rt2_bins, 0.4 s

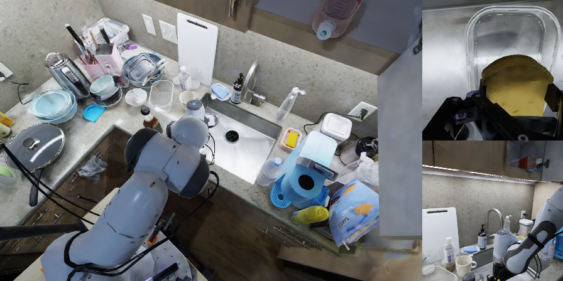R 615 226 -55, 5 0 -100, -8 100 0, 67. Camera 247 -162 971, 35 29 -89, 64 -77 1

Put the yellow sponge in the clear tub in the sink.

0 130 129 96 130 128 125 176
